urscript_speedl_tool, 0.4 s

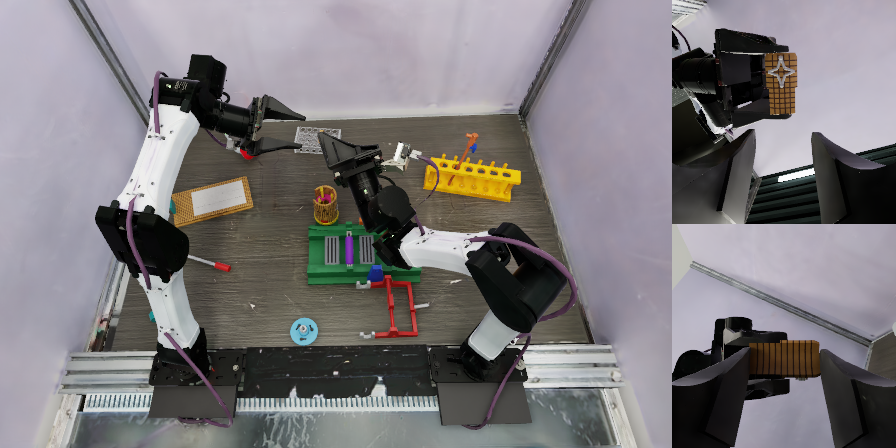R -33 618 540, -32 -34 88, 13 91 39, 58. L -96 587 539, 90 44 4, 17 -44 88, 48. Camera 950, -3 87 50, 100 3 0

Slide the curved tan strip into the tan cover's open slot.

speedl(in_tool([0.000, 0.001, 0.000, 0.00, 0.00, 0.00]), a=5) # right
rq_move(126) # right
speedl(in_tool([-0.001, -0.001, 0.000, 0.00, -0.01, 0.00]), a=5) # left
rq_move(119) # left
